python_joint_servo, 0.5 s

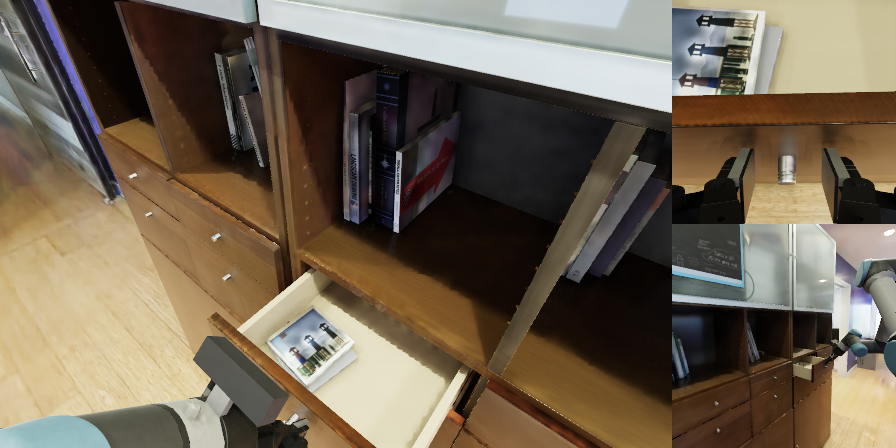R joints -234 -48 116 -182 -60 -47, 565 -341 -35, 61 0 -79, 0 -100 0, 36. Camera 458 -510 430, 59 49 -64, 64 -77 0
arm.servo_j([-4.085, -0.845, 2.032, -3.182, -1.045, -0.825])
arm.gripper.move(0.036)

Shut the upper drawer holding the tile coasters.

arm.servo_j([-4.029, -0.783, 1.935, -3.219, -1.043, -0.748])
